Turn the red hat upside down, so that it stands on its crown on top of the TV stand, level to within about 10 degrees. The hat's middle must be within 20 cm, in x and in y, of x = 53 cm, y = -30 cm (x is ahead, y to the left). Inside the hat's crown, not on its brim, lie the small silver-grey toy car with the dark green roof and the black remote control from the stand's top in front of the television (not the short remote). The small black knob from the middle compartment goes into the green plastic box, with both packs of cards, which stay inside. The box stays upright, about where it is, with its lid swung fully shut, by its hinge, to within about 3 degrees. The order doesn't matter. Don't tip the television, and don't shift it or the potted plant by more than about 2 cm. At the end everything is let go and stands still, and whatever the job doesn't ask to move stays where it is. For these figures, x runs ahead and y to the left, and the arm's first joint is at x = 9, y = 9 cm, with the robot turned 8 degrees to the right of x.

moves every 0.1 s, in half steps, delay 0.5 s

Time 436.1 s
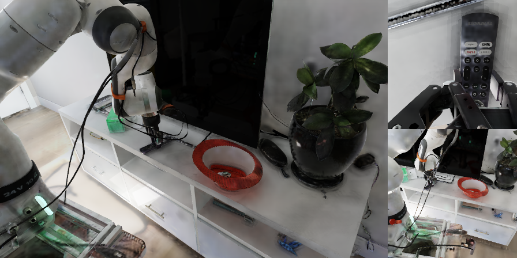C533 R443669484500600500558500419038e444517407

R500504500
R500504500
R500504500
R500504500
R504458496500512500490
R510412490500524500490
R535382469500538500490
R556358444498546500490
R567370420494546500490
R563392406492542500490
R553412402490538502490
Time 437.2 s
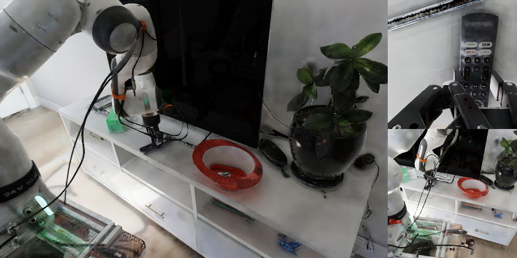C533 R444668484500600501556501417038e444516406

R525438423490526504490
R522444427490526504490
R526444427492528504490
R539438421492532504490
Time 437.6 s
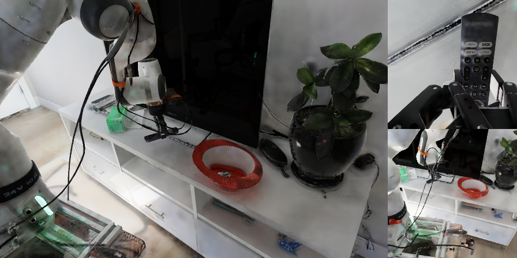C533 R454654483501600504537504407038e444507400

R526446433492524502490e469444463
R530448429490526502490e469444465
R530450427490528502490
R543448419490532502490
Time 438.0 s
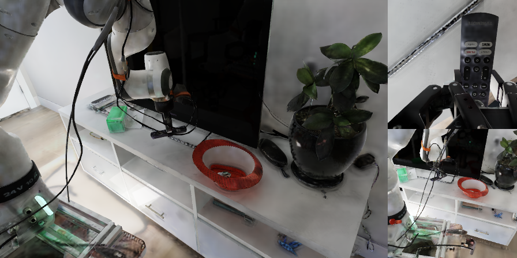C533 R463647475501600504521504402038e443500392

R530456427490524502490
R535460423490524504490
R537466421490528504490
R545466415492532504490
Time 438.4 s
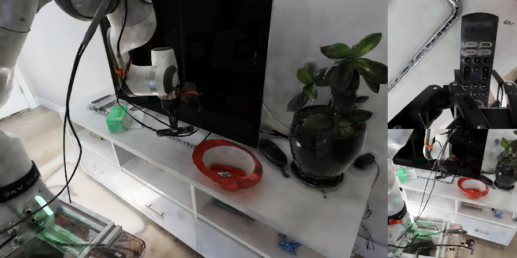C533 R471642469501600504507504400038e442496387

R532468429492524504490
R536472429492524504490
R540474429492528504490
R551476424492532504490
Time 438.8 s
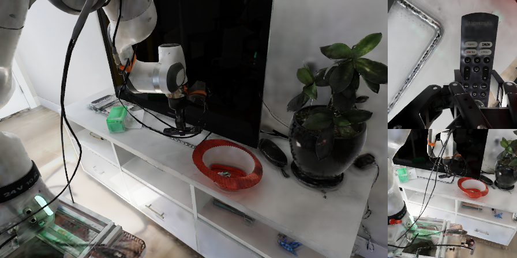C533 R479638462501600504493504400038e441493383

R538476437492524504490
R542478435492524506490
R544480435492526506490
R552482430494530506490
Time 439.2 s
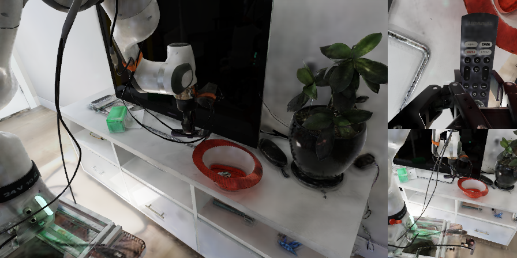C533 R488637454502600504480504402038e441492379

R538484443494524506490
R540486441494526508490
R542488441496528508490
R552490438496532508490
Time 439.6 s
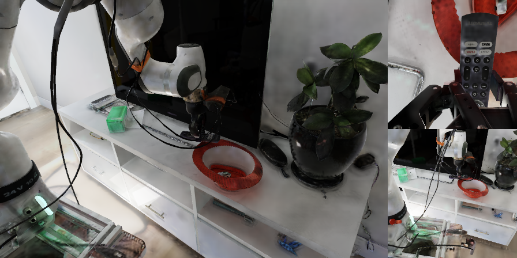C533 R497636446503600503467504406038e442492376

R538492449498524508490
R538510451498524510490
R536528453498524510490
R535536455498524510490e524532499
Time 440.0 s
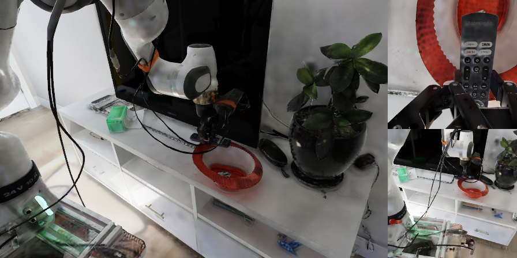C533 R506635437504600502454503411038e443492373

R523558469498518510490e532544507
R511572484498512510490
R498574500500506508490
R496570508502504506490
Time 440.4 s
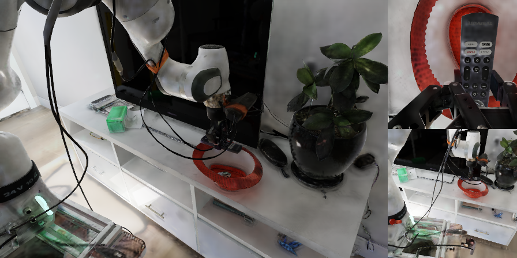C533 R515635430504600501443504418038e444494371

R496560508
R500548504
R500534500
R500524500
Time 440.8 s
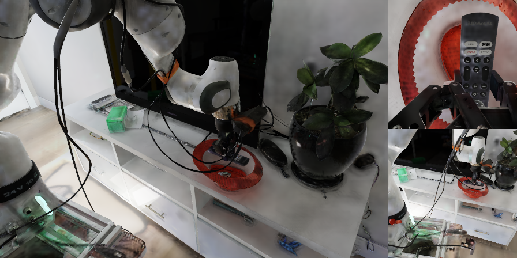C533 R520644424502600499436501423038e449500372

R500518500
R500516500
R498514500
R498514500
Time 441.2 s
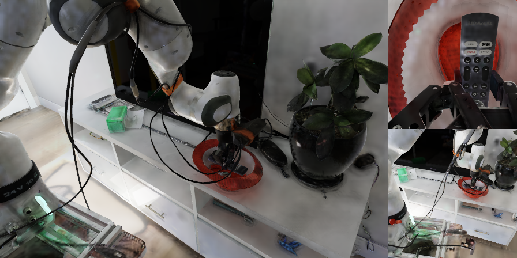C533 R519654424501600500435501424038e453507374

R496516500
R496510500
R496504500
hold
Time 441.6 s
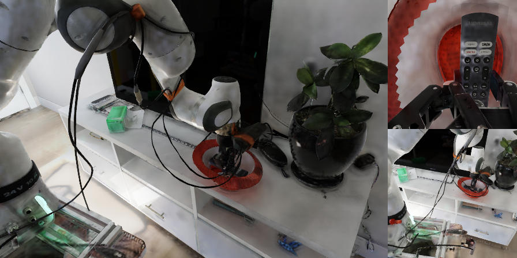C533 R520658425501600500435501424038e454510374

R498496498
R498494498
R496496498498500502514
R494496498498500502512
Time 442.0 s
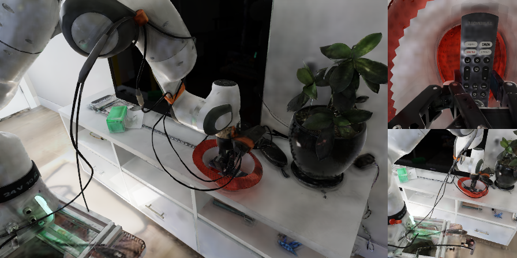C533 R520660425501600500435501424038e455512375

R494496498498500502512
R494496498498500502506
R494496498
R494496498
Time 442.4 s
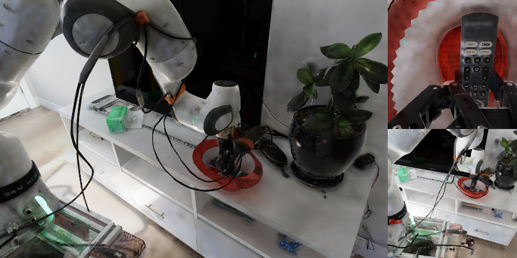C533 R520661425501600500435501424038e455512375

R496496498
R498496498
R498496498
R500496498
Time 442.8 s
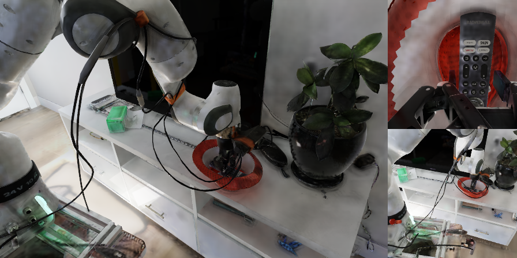C533 R520661425501600500435501424050e455512375

hold
hold
hold
hold
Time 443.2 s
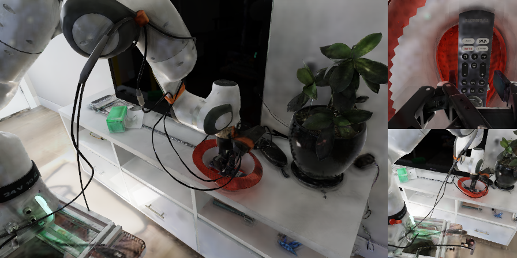C533 R519660425500600500435500424050e455512375

hold
R498462500
R498422500
R494386496
R486366492
R469356483
R455356479
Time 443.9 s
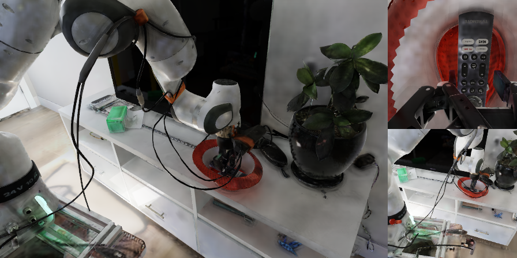C533 R520660425500600499435500424050e454511375

R439356470
R429356464
R441398468
R457438475
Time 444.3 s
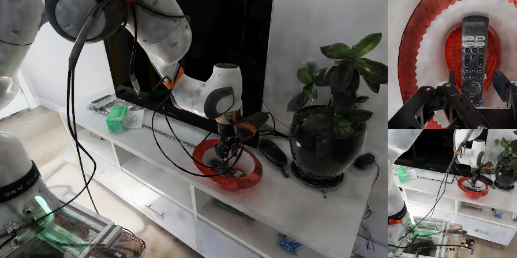C533 R521645426501600499434500425050e450502373

R470476485
R482496493504496502500
R490502500506496502500
R496500502508496502500
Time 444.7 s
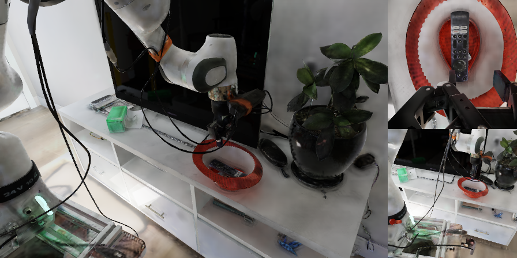C533 R516625423501600499434500425050e440488369

R502498502506496500500
R504496504
R504498506
R504498506
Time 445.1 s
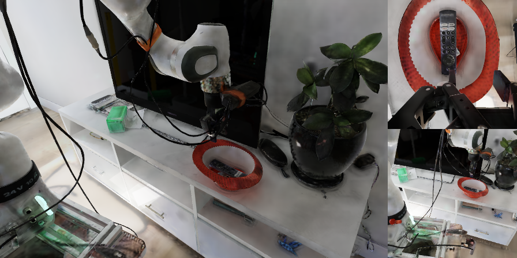C533 R512619420501600497434498425050e433482368

R502498504
hold
hold
hold
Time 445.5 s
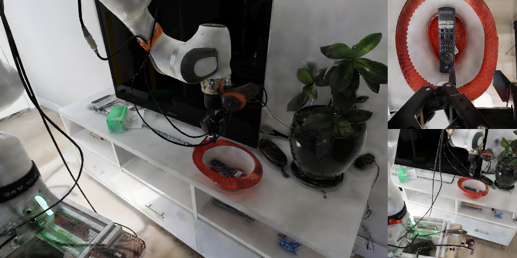C533 R511619420499600499435499424050e433482368

hold
hold
hold
hold
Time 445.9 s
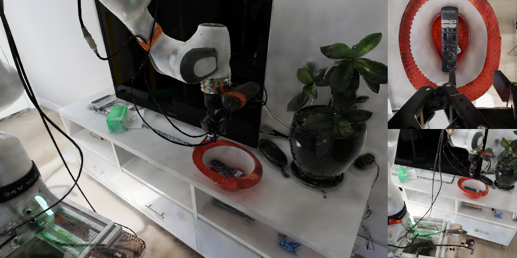C533 R511619421500600500435500424050e433482368

hold
hold
hold
hold
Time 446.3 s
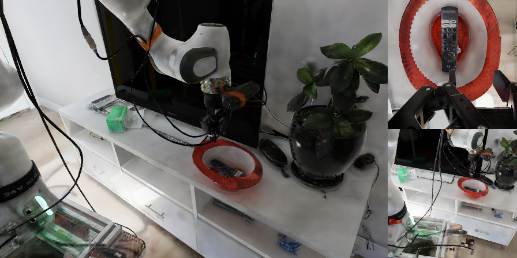C533 R511619421500600500435500424050e433482368

hold
hold
hold
hold
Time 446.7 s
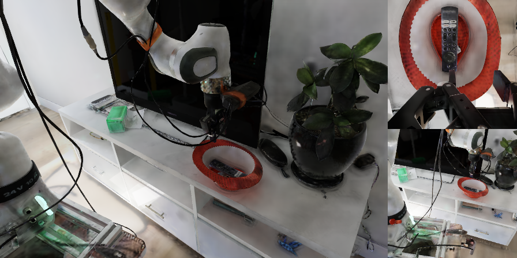C533 R511619421500600500435500424050e433482368

done
